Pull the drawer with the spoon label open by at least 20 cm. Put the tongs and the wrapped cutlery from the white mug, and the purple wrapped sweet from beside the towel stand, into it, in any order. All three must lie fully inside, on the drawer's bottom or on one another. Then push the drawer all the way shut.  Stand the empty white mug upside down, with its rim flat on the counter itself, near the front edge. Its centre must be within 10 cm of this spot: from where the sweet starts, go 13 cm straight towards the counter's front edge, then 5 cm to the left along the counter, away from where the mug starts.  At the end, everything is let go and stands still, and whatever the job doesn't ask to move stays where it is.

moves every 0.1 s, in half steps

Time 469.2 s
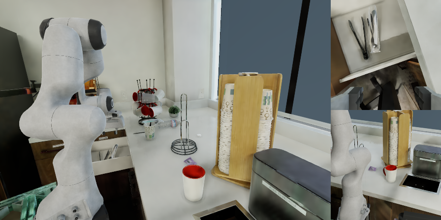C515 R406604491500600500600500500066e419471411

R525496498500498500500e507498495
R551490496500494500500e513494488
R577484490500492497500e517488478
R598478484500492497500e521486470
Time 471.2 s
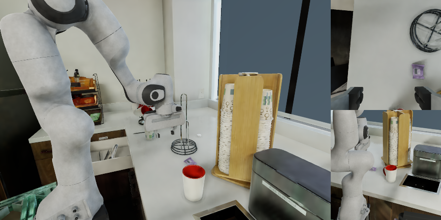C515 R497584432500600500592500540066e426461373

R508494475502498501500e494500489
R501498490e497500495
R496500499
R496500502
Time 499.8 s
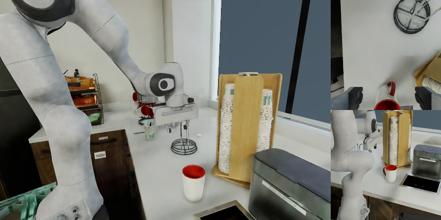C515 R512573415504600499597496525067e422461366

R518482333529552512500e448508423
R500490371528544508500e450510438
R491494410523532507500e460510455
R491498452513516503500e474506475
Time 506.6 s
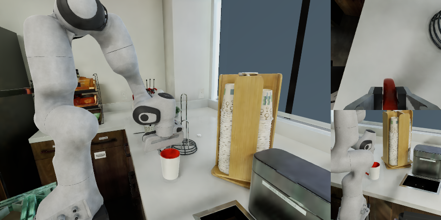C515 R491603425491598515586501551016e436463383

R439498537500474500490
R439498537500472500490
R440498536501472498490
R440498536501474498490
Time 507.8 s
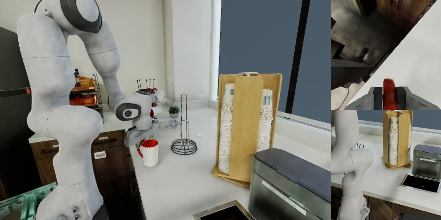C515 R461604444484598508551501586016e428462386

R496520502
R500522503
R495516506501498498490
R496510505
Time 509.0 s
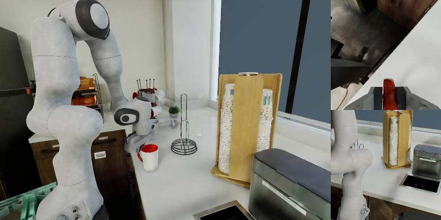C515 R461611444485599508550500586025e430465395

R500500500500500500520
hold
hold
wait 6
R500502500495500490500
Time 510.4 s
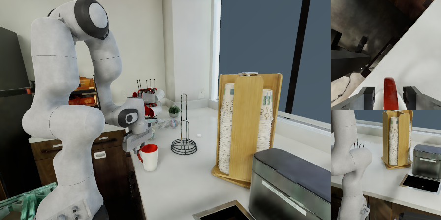C515 R461611444501600498550501587036e429465396

R505508497477500459500
R501510498474500454500
R507508498474500448500e470510535
R513504498473500445500e464510538
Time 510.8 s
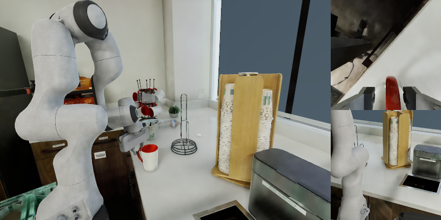C515 R460613443524596483550502586036e427466400

R513504500476500448500e460512540
R506504505481500457500
R503506503482500469500
R504504501481500467500
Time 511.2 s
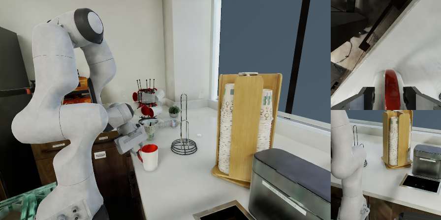C515 R462613443550581470550501586036e418469407

R502504504482500466500
R500506503482500466500
R500504503483500467500
R499504504483500467500
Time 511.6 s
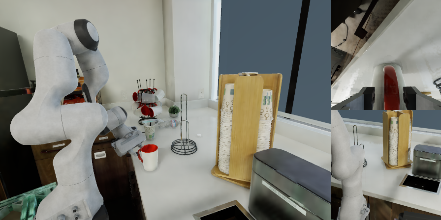C515 R462614443568562460550500587036e409475416

R500504503481500467500
R500506503481500467500
R500506506482500466500
R499504504482500466500
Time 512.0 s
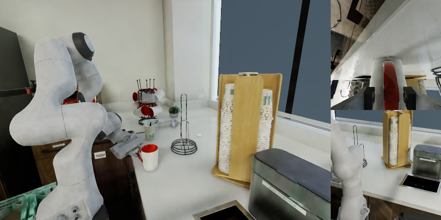C515 R462614443580537454550500587036e398485425

R497506503481502467500
R496506505482500469500
R499506504483500467500
R499506504483500467500
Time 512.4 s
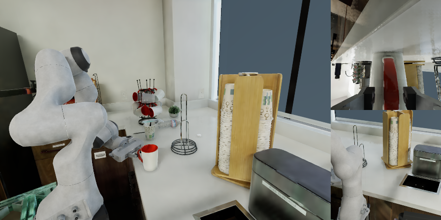C515 R462615443586511450550500587036e389498432

R497506503481500467500
R498506506484500473500
R497506503487500478500
R500502503495500490465
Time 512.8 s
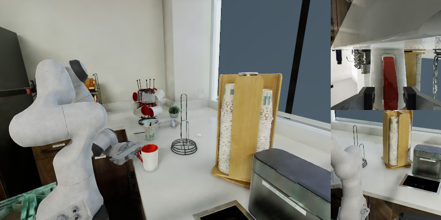C515 R462615444586490450550500587027e383510436

R499502502500500497465
R499502502502500501482
R500502500500500500485
R501502498500500500485
R501502498500500500485
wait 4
R500470500496500502490
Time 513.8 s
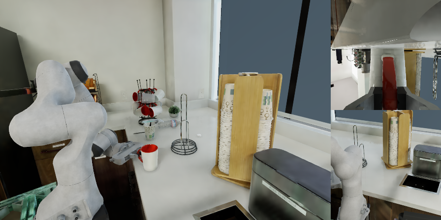C515 R462615444586489450550501587016e383509436

R500440500495502503490
R500416500484502510490
R500418503473502516490
R500440500473502513490
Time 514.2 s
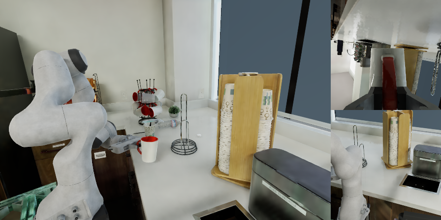C515 R462602444586490450551517584016e387498431

R500452500478502510490
R499472502450506528490
R500484500417510547490
R500494500407512552490
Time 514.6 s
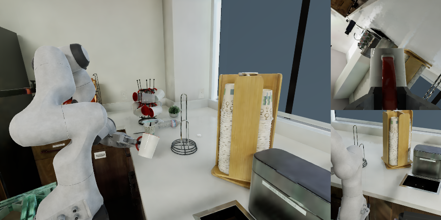C515 R461598443586490450544564563016e391493429

R503494503409510551490
R499492504409510551490
R499492504409510551490
R499492504409512551490
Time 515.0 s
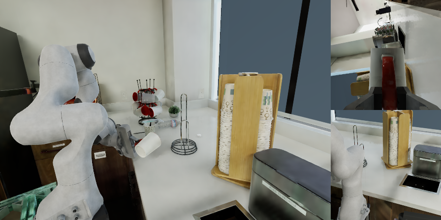C515 R462598443586490450512599500016e397492431

R500492503407512552490
R500492503407512552490e537490503
R500492503407510552490e537492503
R500492503409510551490
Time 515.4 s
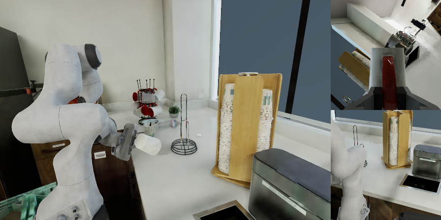C515 R462598443586490450472572437016e403491432

R499490504409510551490
R509498508442506537490
R525506514475502523490
R541514514482500524490
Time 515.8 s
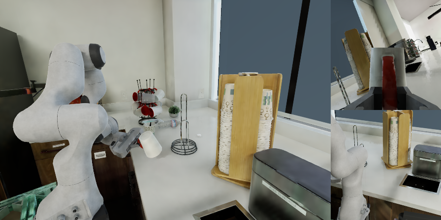C515 R465599445587494451455534417016e408490433

R544516514479500527490
R541516517479500527490
R541514517479500527490
R537520516482500524490
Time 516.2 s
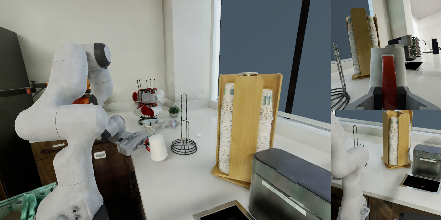C515 R473604448587505451450512414016e414490433

R529522512486500519490
R521518510488498514490
R510516506492498506490
R506514502
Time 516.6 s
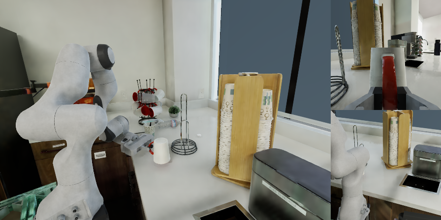C515 R477609449586510451450502413016e417491435

R503514503
R505512504499500502490
R503508503
R503508503
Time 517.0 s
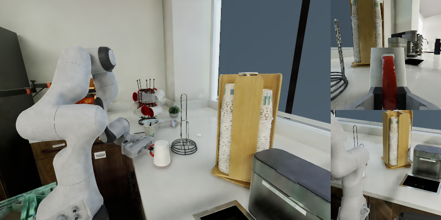C515 R477612449586511451450501413016e417494437

R503510503
R502506504e512508508
Re511502502
R503492503
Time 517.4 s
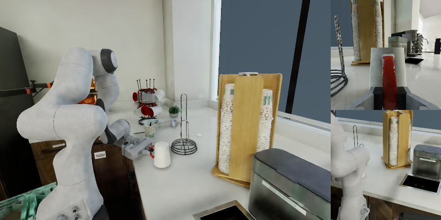C515 R477614449586511451450501413016e419495438

R502492501
R500492500
R500492500
R500494500
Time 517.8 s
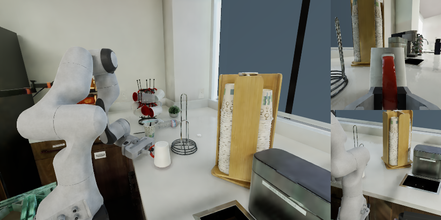C515 R477614449586511451450501413016e419495438

hold
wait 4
R500506500
R500510500
R500516500
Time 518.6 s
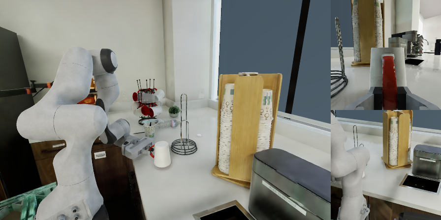C515 R477614449586510451450500413016e419496438

R502516501
R500516503
R500516503
R500516500
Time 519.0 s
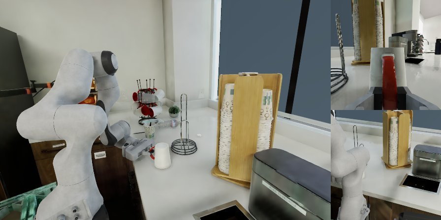C515 R477616449587510451451500413016e418497439

R500518500
R500500500500500500490
hold
hold
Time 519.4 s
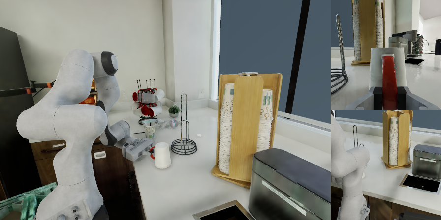C515 R478616449587509451451500413016e418498439

hold
R500502500500500500529
R500502500500500500529
R500502500500500500527
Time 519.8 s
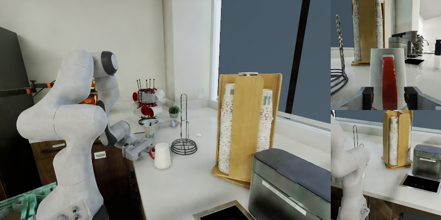C515 R478616449587509451451500413041e418498439

R500502500500500500506
hold
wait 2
R484482510502500501500
R467462519502500504500
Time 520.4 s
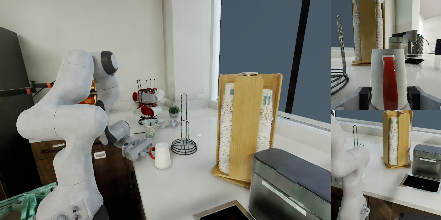C515 R476614451587510451451500413044e418496438

R455444525503500505507
R456444520503500505507
R463454515502502504509
R463456515502502504505
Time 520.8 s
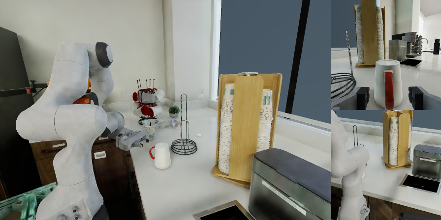C515 R468604456586514451451501413051e415488432

R477472509
R492488501
R504504493
R504502498
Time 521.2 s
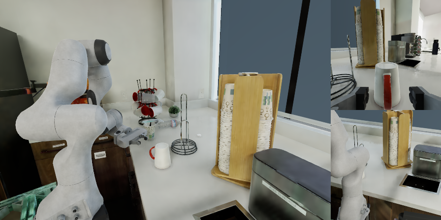C515 R466602456586515451450500413051e415486430

hold
hold
hold
hold
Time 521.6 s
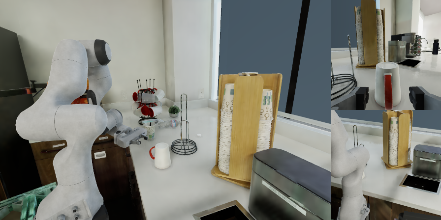C515 R466601456586515451451501413051e415486430

hold
hold
hold
hold
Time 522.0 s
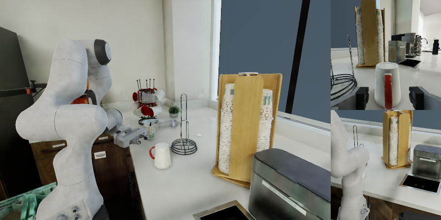C515 R466601456586515451451501413051e415486430

hold
hold
hold
hold
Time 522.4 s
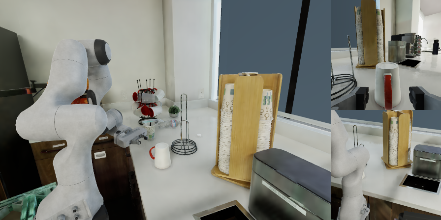C515 R466601456586515451451501413051e415486430

hold
hold
hold
hold
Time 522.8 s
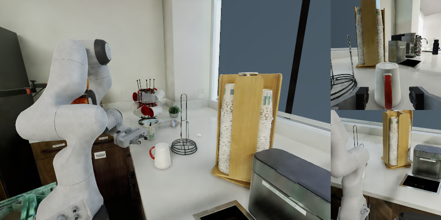C515 R466601456586515451451501413051e415486430

done
